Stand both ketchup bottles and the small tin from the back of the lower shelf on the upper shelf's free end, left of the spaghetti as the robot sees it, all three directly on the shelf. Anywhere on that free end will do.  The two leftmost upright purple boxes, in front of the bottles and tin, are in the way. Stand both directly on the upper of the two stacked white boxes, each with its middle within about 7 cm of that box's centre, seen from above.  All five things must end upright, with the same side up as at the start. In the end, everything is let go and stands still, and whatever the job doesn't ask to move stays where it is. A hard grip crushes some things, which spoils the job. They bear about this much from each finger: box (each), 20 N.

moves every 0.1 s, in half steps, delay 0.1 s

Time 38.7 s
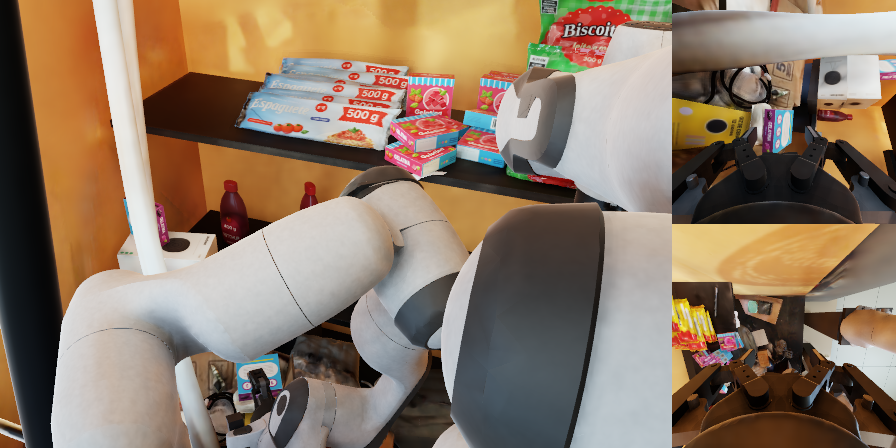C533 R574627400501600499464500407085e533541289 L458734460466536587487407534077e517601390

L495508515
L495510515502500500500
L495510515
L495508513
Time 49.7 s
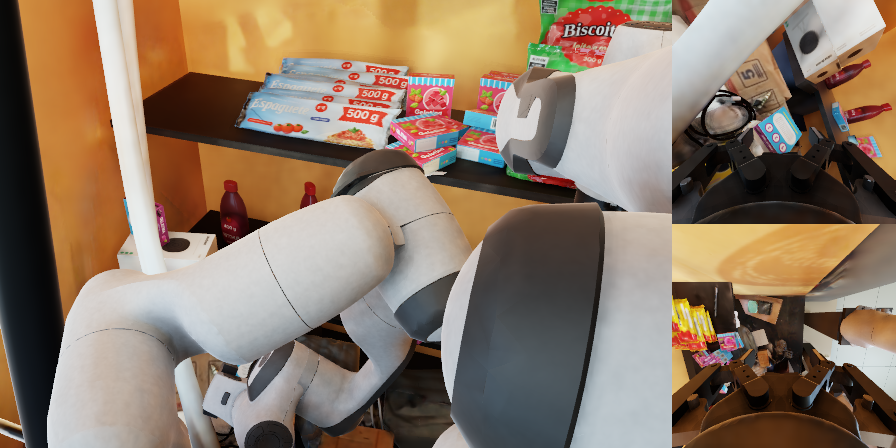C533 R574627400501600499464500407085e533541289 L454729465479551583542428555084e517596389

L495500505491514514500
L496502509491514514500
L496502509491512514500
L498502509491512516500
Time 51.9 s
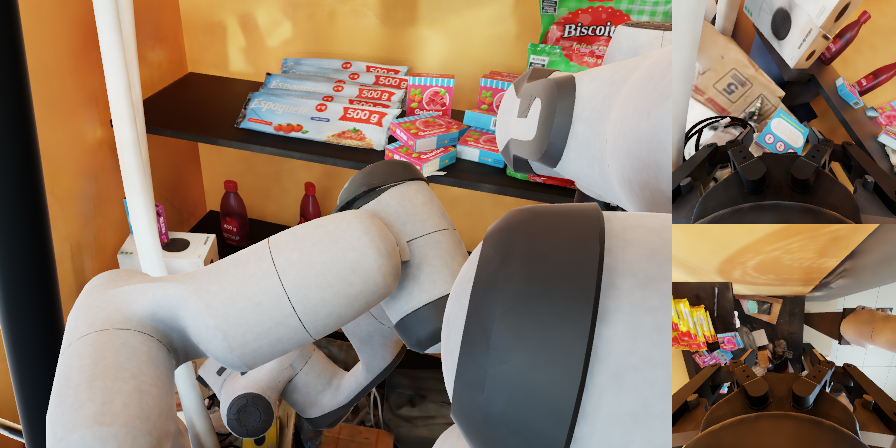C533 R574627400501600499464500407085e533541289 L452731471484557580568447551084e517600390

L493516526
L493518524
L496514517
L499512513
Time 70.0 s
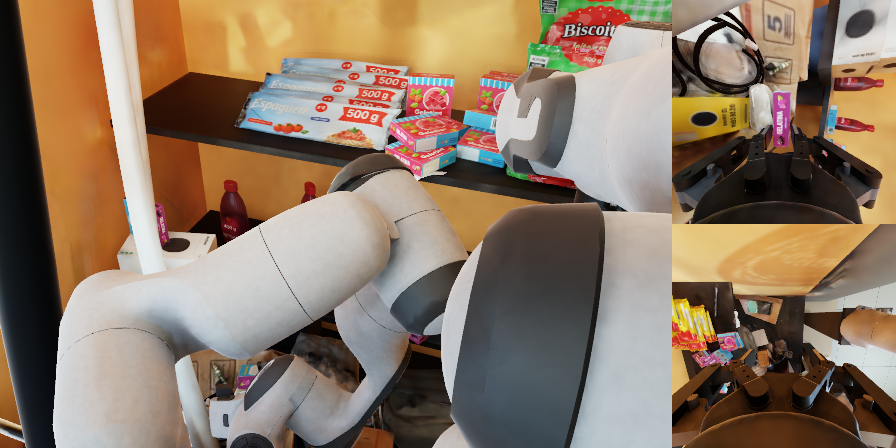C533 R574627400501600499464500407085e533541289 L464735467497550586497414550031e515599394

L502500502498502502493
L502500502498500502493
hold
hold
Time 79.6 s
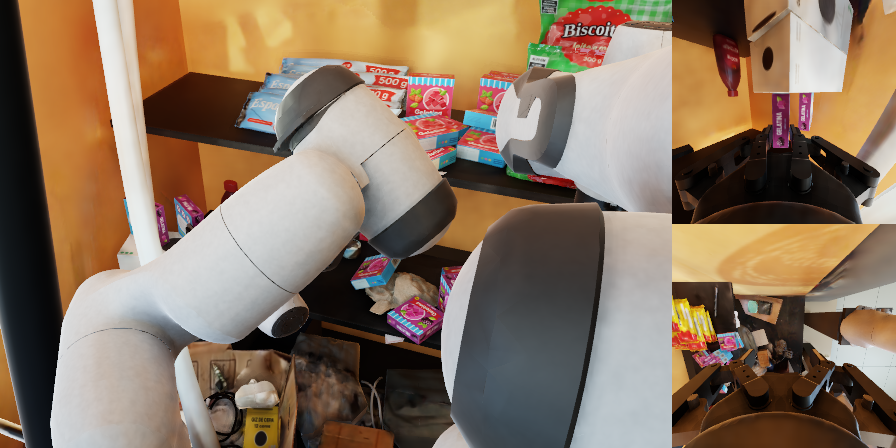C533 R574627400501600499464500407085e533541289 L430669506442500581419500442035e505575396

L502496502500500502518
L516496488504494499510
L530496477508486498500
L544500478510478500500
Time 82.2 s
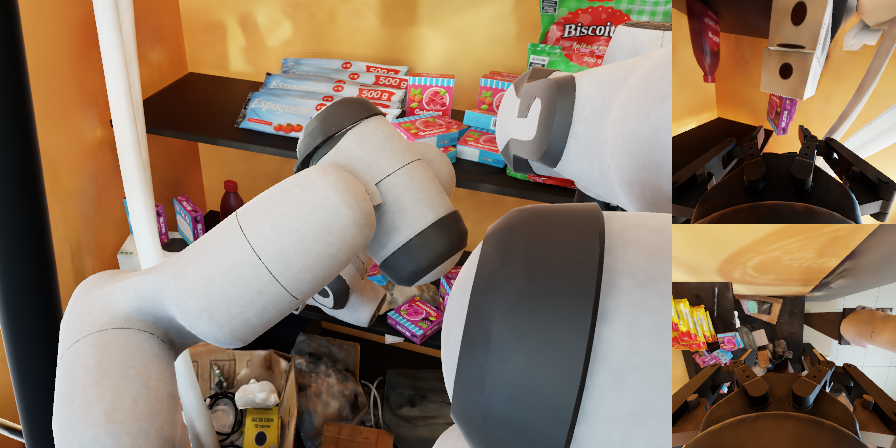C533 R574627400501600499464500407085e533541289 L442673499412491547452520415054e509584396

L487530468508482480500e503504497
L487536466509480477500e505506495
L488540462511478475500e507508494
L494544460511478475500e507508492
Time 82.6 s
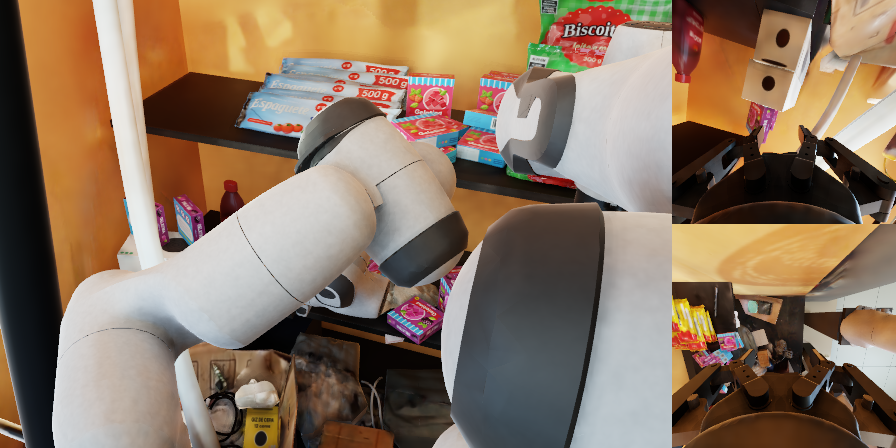C533 R574627400501600499464500407085e533541289 L439680492406504533470533411054e510584396

L499546459514476472500e507508492
L503548458516474470500e507508492
L508550463518472468500e509508492
L515552464519472467500e509508492
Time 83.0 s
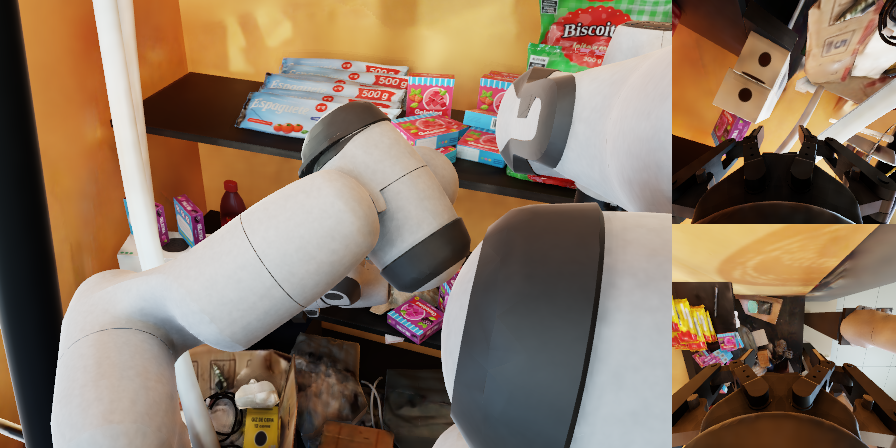C533 R574627400501600499464500407085e533541289 L440689484404520518493547412054e510585395

L520554469521472467500e509510492
L527554474523472464500e509510492
L530552479525470464500e509510492
L536548486527470465500e508510490
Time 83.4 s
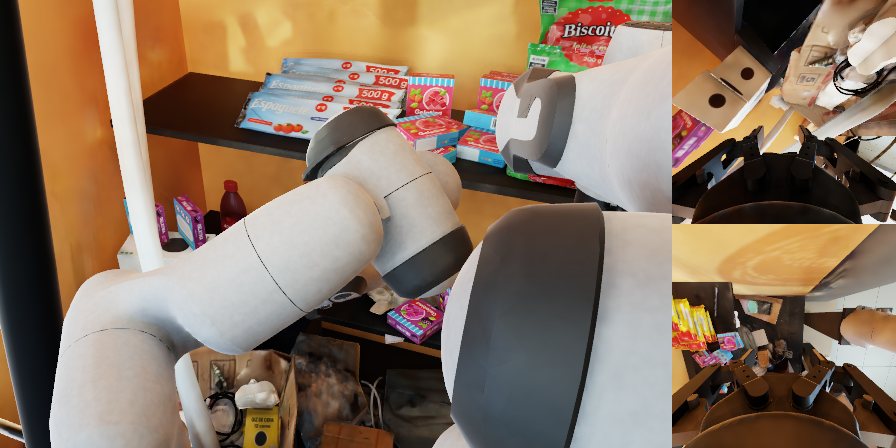C533 R574627400501600499464500407085e533541289 L445702477412547502530559425054e511587394

L540546494529470465500e509510492
L543542501531470465500e509510492
L542536507532468467500e509510492
L540530514534468468500e509510492
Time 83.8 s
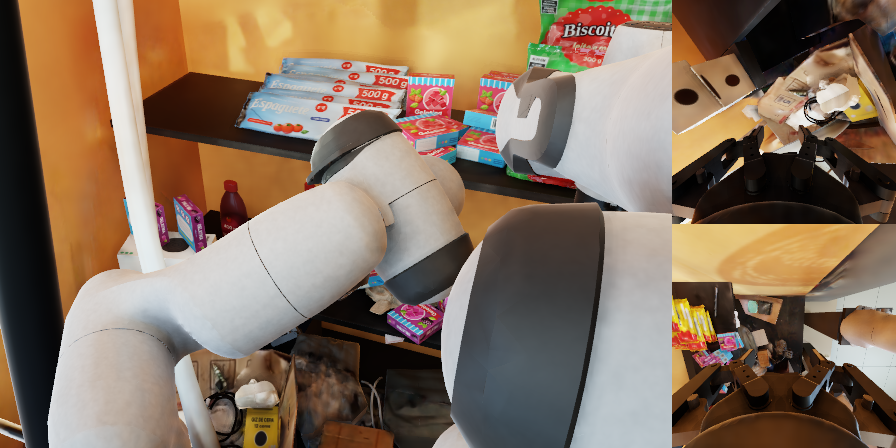C533 R574627400501600499464500407085e533541289 L453710477425566496558562447054e512588393

L542526522534470468500e508512490
L540518526534470468500e508510490
L537510529534470470500e508510490
L534506534535470472500e506510490
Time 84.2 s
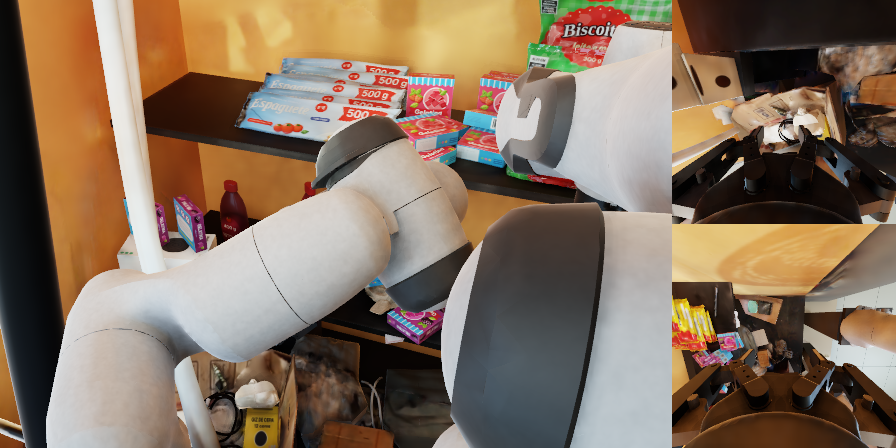C533 R574627400501600499464500407085e533541289 L463715481444583499581555480054e513589392

L528502535533470474500e507510492
L522496536532470477500e507510492
L520492537532472477500e507508492
L518488535530474479500e507508492
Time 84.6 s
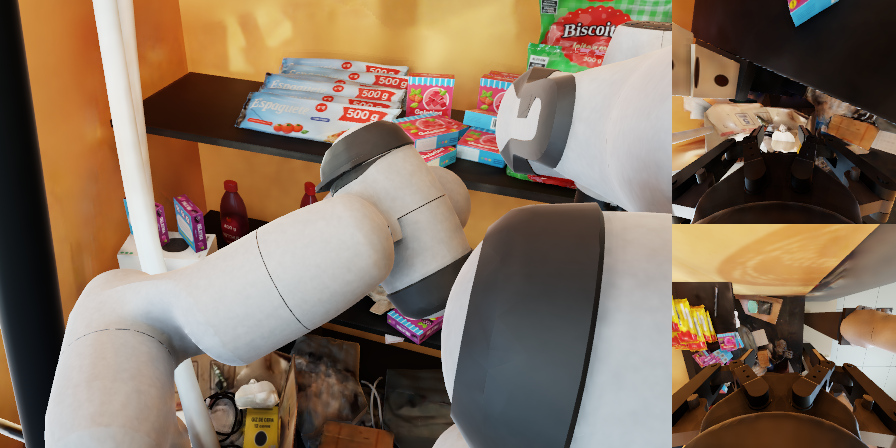C533 R574627400501600499464500407085e533541289 L469714490462592511592536516054e514590391

L511488532529474482500e507508492
L506484529527474482500e507508492
L504484528525478484500e505508493
L501484524524480487500e505508493
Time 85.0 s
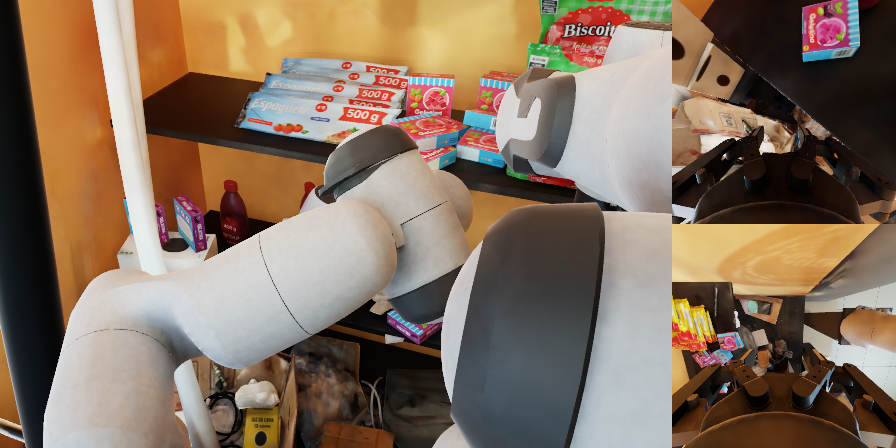C533 R574627400501600499464500407085e533541289 L471711496471593523590518540054e515591390

L498484521522482487500e505506493
L498486517518484488500e505506495
L497486515514486491500e503506495
L498490511511490494500e503506495
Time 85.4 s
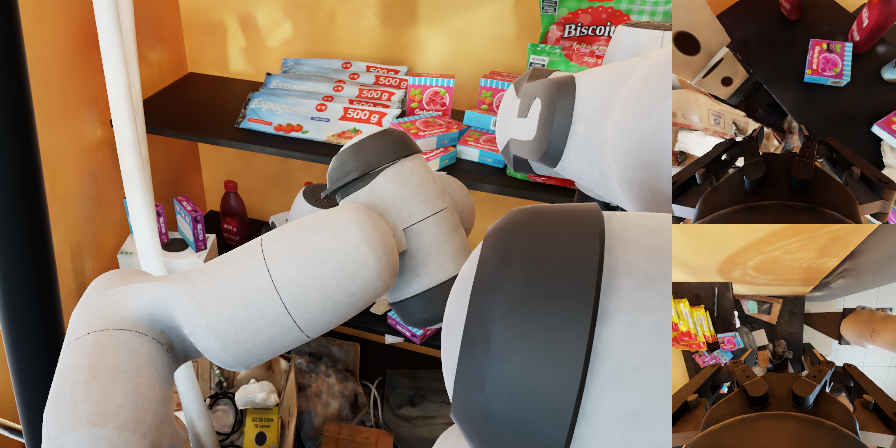C533 R574627400501600499464500407085e533541289 L471708500476591532585504553054e515592389

L498492509507492496500e503504497
L499496504506496499500e502504498
L498498502e502502498
hold
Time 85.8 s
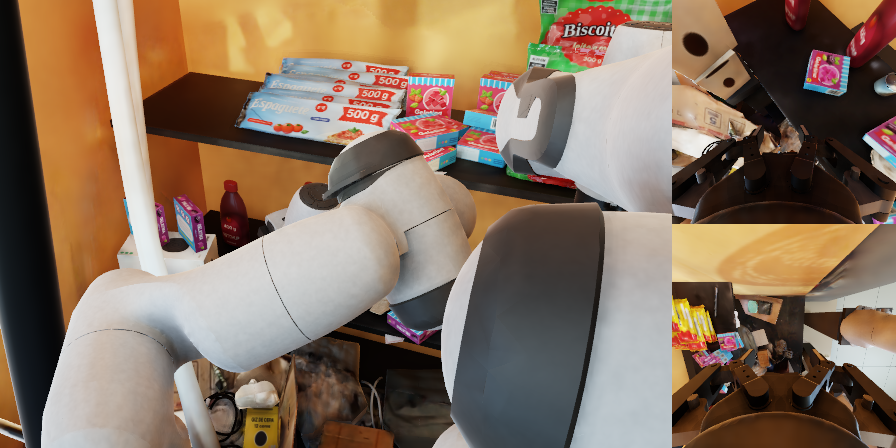C533 R574627400501600499464500407085e533541289 L471707501476591535583500556054e516592389

hold
hold
hold
L502482526507512505508
L507466550514524509508
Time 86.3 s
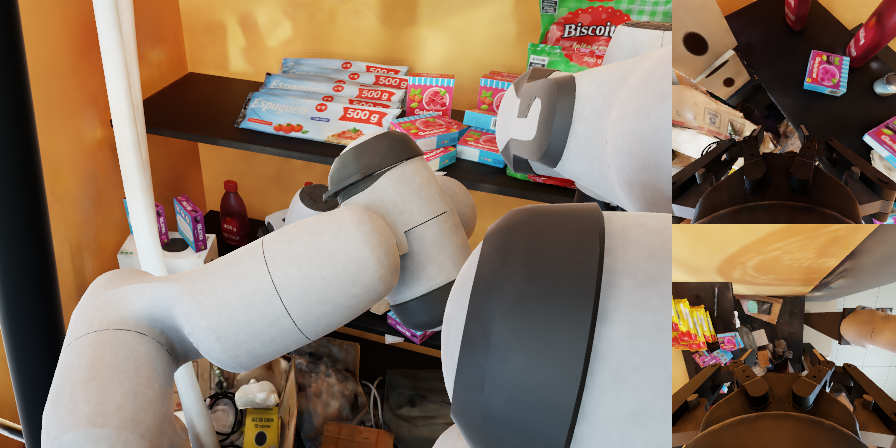C533 R574627400501600499464500407085e533541289 L471707502476590536584500554055e515592389

L512460565521528510505
L510464565520528508500
L512462567524524507500
L518460572526524507500
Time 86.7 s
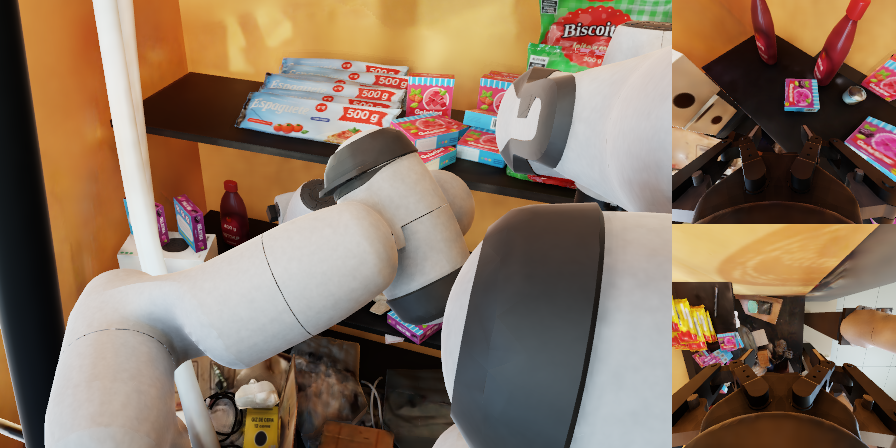C533 R574627400501600499464500407085e533541289 L473698515478582553593501537062e515593392

L522460573528522508500
L522460575530520508500
L521460571528514508500
L522464563526512505500
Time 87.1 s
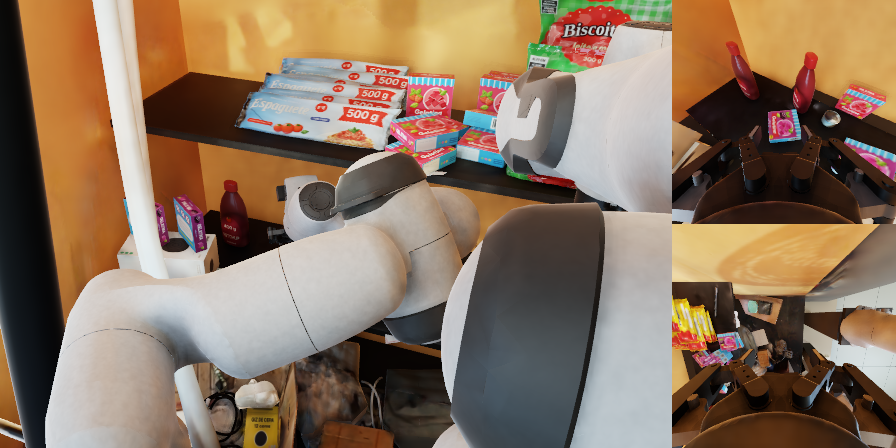C533 R574627400501600499464500407085e533541289 L477689530483568572597501522061e516603393

L517472550521508504500
L515472550521506504500
L516474546521504504500
L518476543519504502500
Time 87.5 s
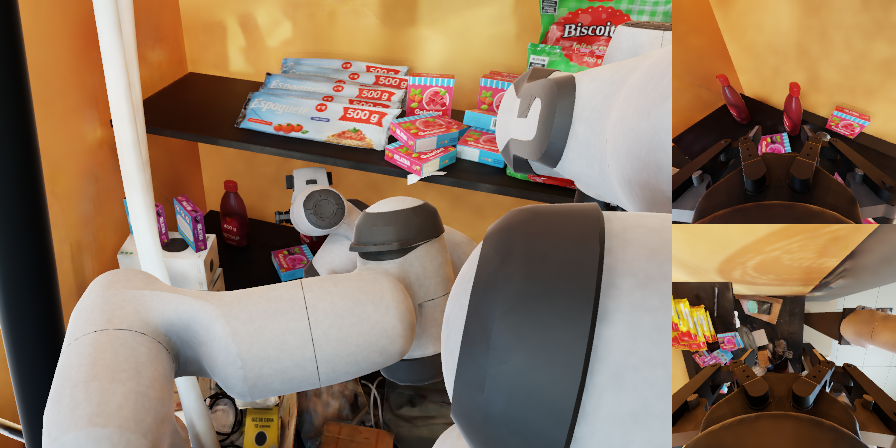C533 R574627400501600499464500407085e533541289 L481682542486553584599501517061e517617393

L511484532515502501500e490518519
L508486527511500502500e491502523
L507484525511500502500
L507490521508500500500
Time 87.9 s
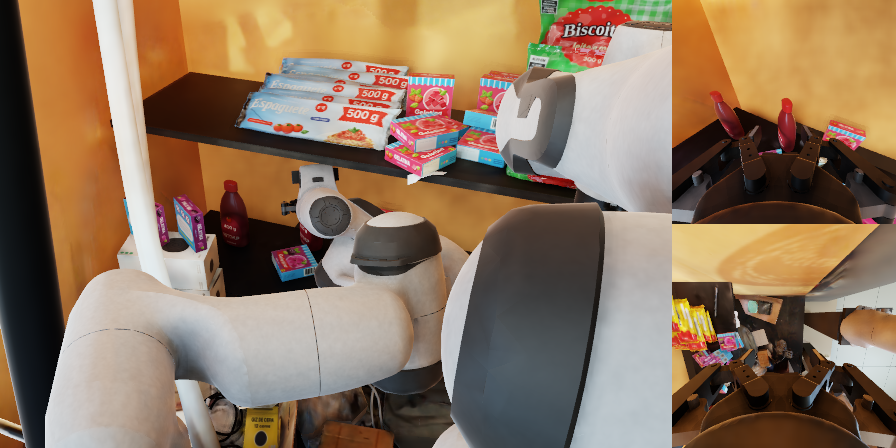C533 R574627400501600499464500407085e533541289 L483679547486546588599500516061e516622395

L505496513506500501500e494512510
L506494511506500501500e494502511
L505488515506500501500
L503490516506500501500
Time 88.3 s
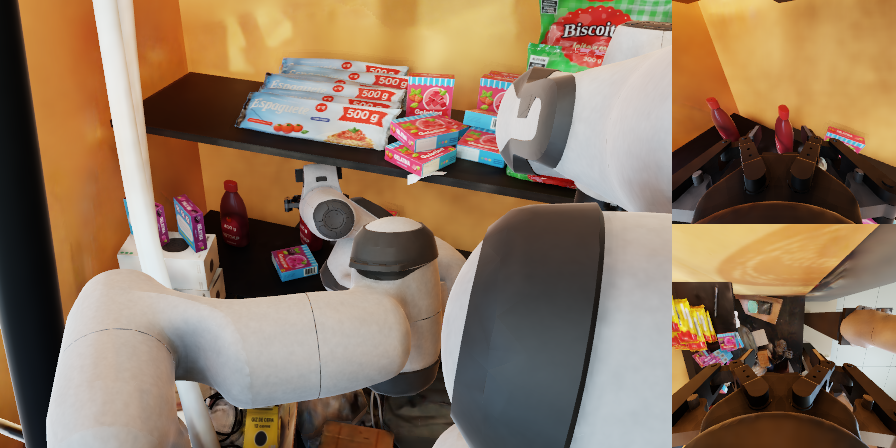C533 R574627400501600499464500407085e533541289 L485677550486541590599500515061e515625397

L503494514
L502498508
L499498504
hold
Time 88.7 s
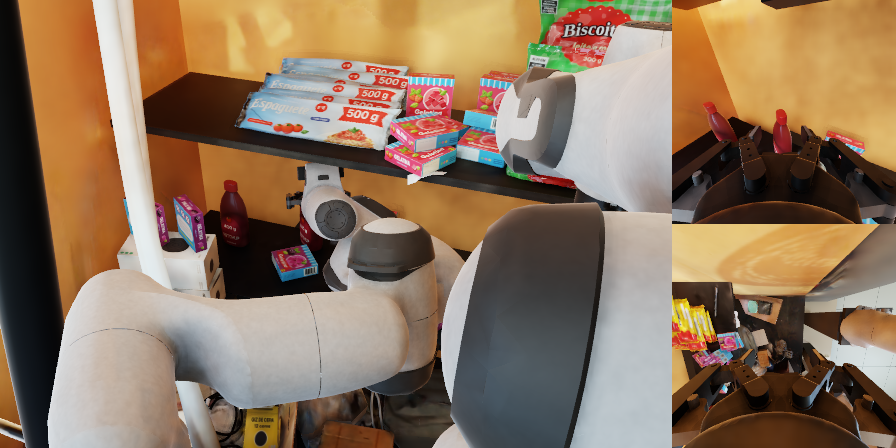C533 R574627400501600499464500407085e533541289 L485676551486539591599501515061e514626398

hold
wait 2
L497508525
L493518551
L486526568
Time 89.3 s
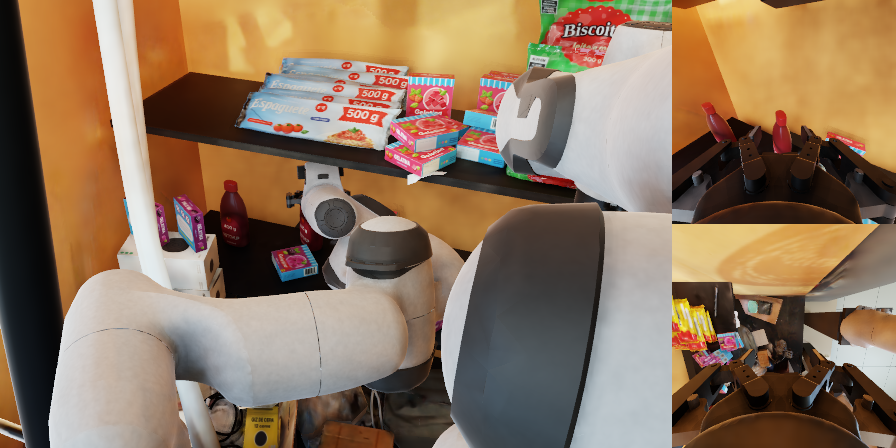C533 R574627400501600499464500407085e533541289 L485677554486539591599500515061e513626400

L487526562
L499516533
L505512522
L500512520
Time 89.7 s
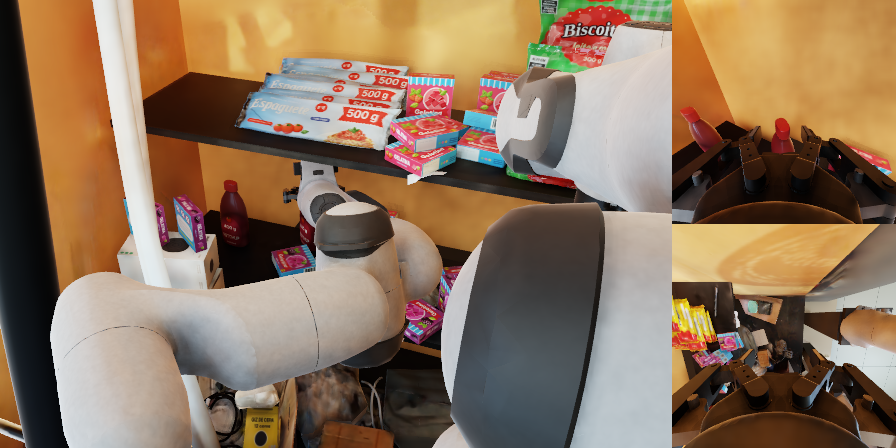C533 R574627400501600499464500407085e533541289 L483681565486539591599500515061e504629413

L494510520
L494504511500500500460
L504502499500500500460
L507502494500500500460
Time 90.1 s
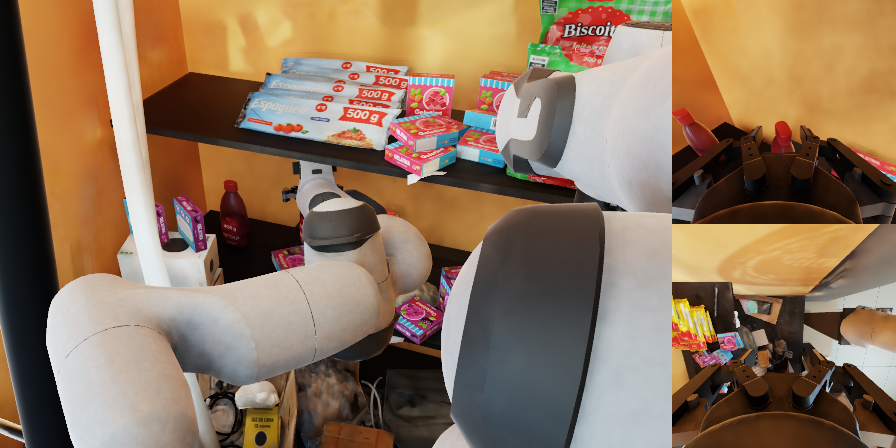C533 R574627400501600499464500407085e533541289 L483682568486539591599500515049e501630415

L497502497500500500461
L496502499500500500469
L500500500500500500478
L504500499500500500486
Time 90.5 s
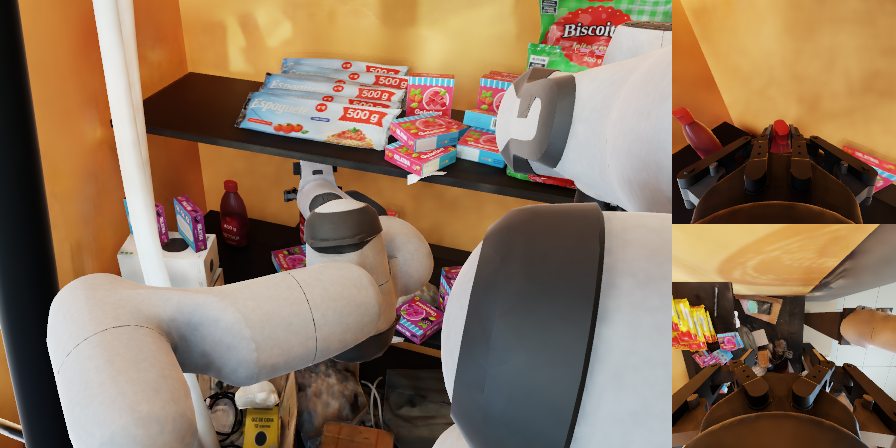C533 R574627400501600499464500407085e533541289 L482682567486539591599500515022e502630415

L504502499500500500488
L502502500500500500488
L500502500500500500488
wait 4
L500474500
L500448500
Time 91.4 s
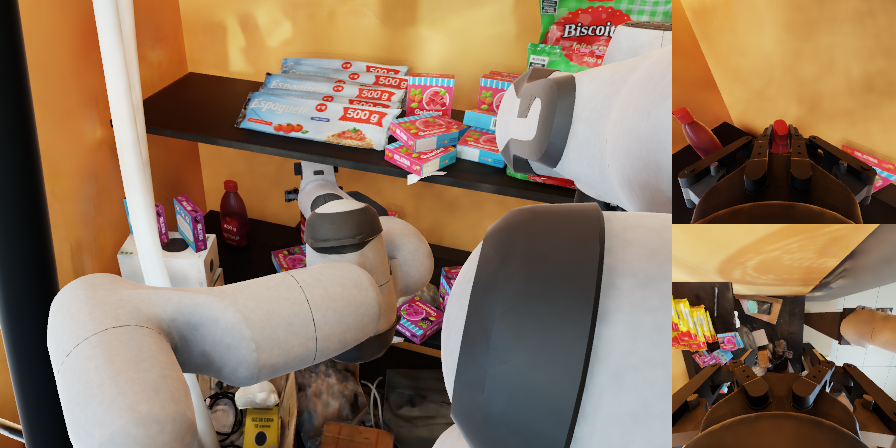C533 R574627400501600499464500407085e533541289 L483682567486539591599500515022e502629415

L498450500
L498472498
L495502497
L495500497
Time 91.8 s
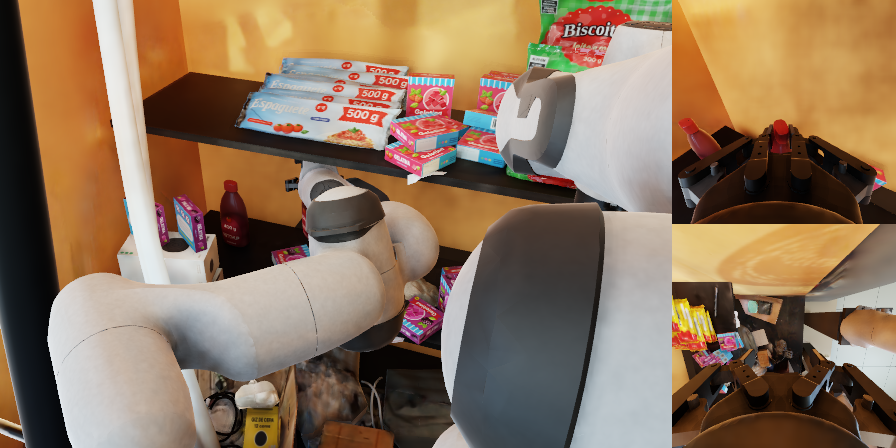C533 R574627400501600499464500407085e533541289 L483677567486540591599500515022e503624414

L498484502
L498484502
L498494500
hold
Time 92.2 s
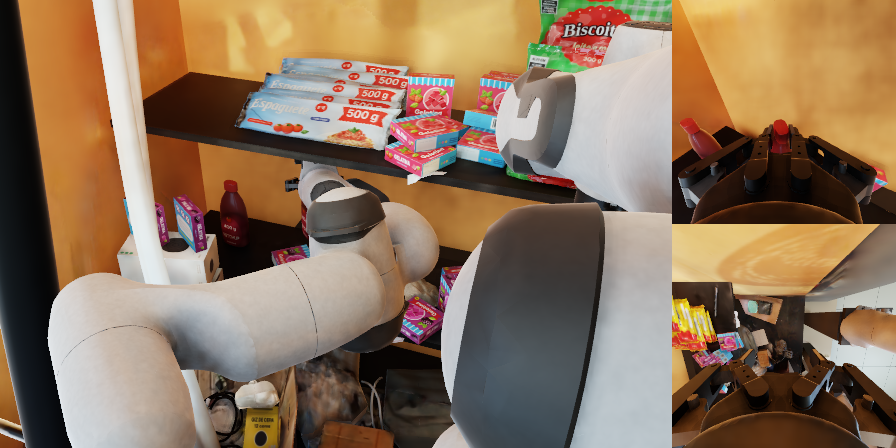C533 R574627400501600499464500407085e533541289 L483676567486539591599500515022e503625414

hold
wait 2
L517498474502498500490
L532496450504498501490
L529498455
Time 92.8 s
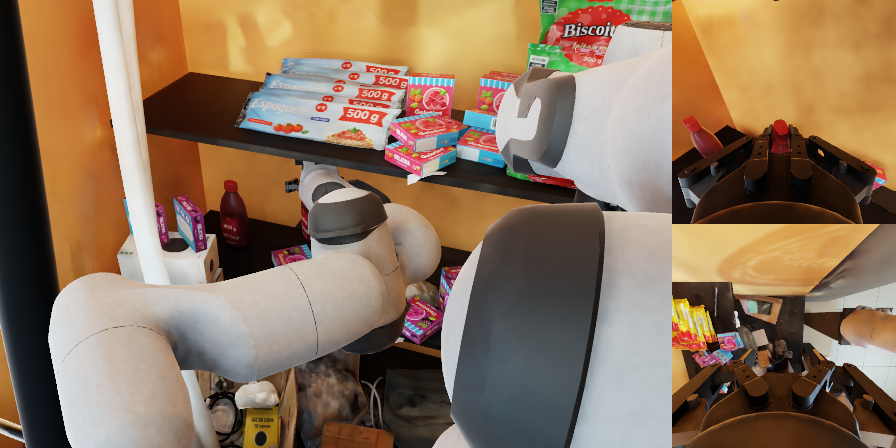C533 R574627400501600499464500407085e533541289 L485676565485538591599500516022e505625412

L523498456504498499490
L513498456504496499490
L526494441504496501490
L530500449
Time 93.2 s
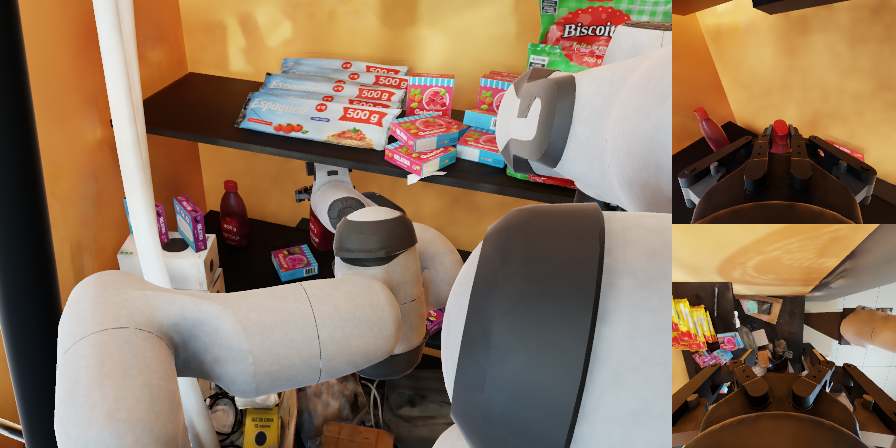C533 R574627400501600499464500407085e533541289 L490675555483536592598500518022e511626403

L518500451502496500490
L506500452500494500490
L516498433500494500490
L523498444
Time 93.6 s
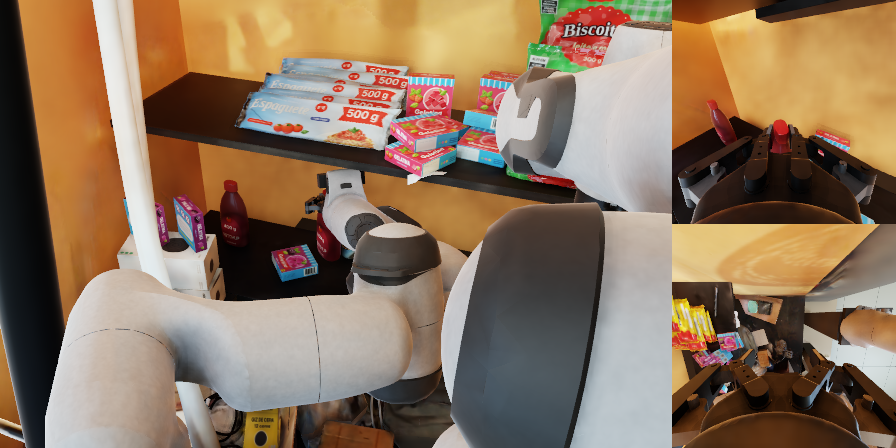C533 R574627400501600499464500407085e533541289 L496675542480534592598501521022e517625392

L501498447498494498490
L482504445496492499490
L485502430494492499490e517470447
L502500444
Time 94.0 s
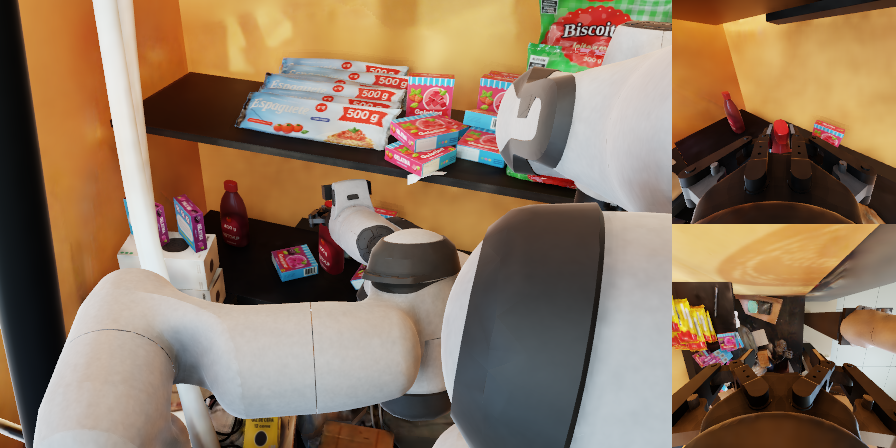C533 R574627400501600499464500407085e533541289 L495675530476536590597500526022e520621384

L475504458493494497490
L444508469489490496490
L430506462485488495490
L465500471489496496490
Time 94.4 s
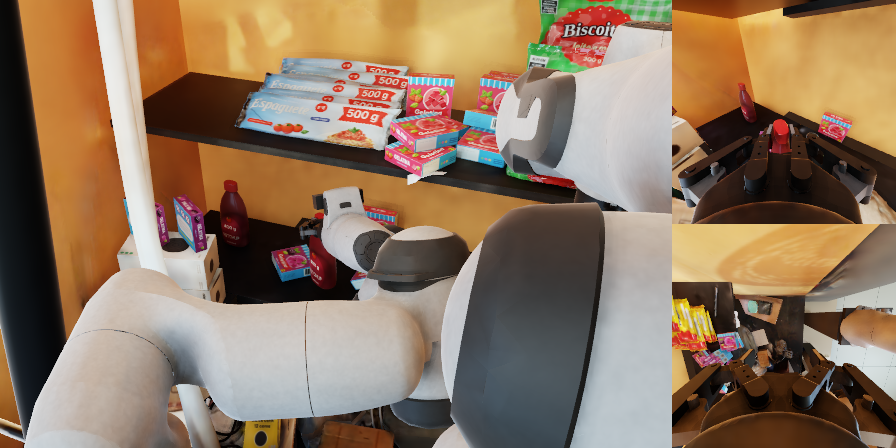C533 R574627400501600499464500407085e533541289 L486676522471543586595500532022e522614378

L467504479489498496490
L445508483487496497490
L422506482485492495490
L449498491489496496490e494466510
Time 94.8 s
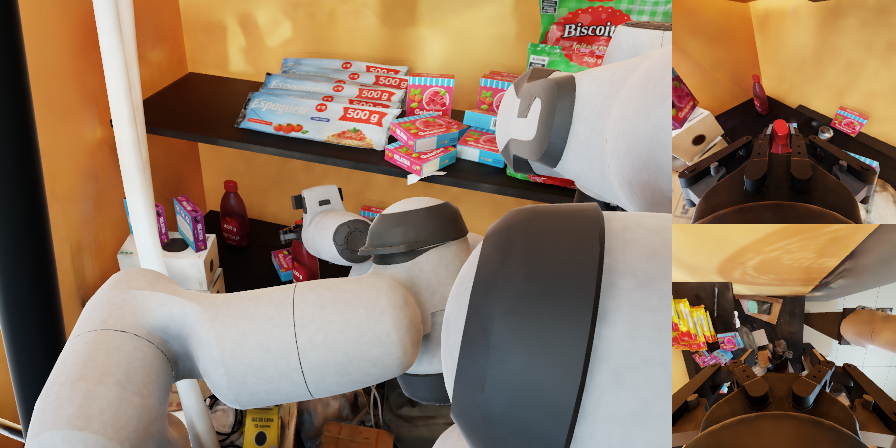C533 R574627400501600499464500407085e533541289 L475677517469551581594500535022e521606379

L461494488491500496490e496472499
L451494480489500496490
L429486474487500495490
L453484490491500496490
